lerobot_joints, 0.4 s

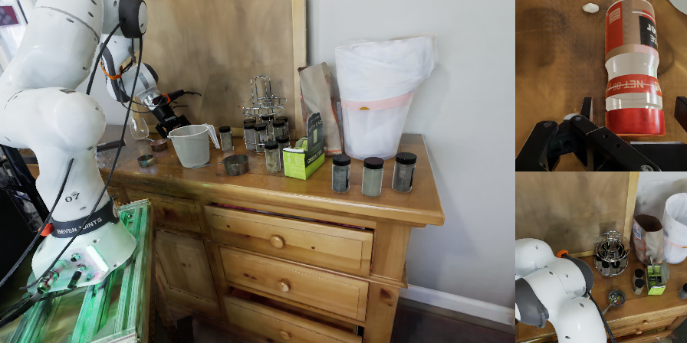R joints 53 40 29 -97 -47 98 -26, 246 516 30, 39 -47 -79, -78 -62 -1, 78. Camera 238 -591 373, 24 86 -44, 94 -32 -11
{"j1.pos": 52.9, "j2.pos": 40.0, "j3.pos": 28.5, "j4.pos": -97.3, "j5.pos": -46.8, "j6.pos": 98.0, "j7.pos": -26.5, "grip.pos": 90}

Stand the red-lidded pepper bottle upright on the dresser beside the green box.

{"j1.pos": 53.5, "j2.pos": 40.9, "j3.pos": 28.5, "j4.pos": -96.0, "j5.pos": -46.7, "j6.pos": 97.2, "j7.pos": -26.8, "grip.pos": 39}
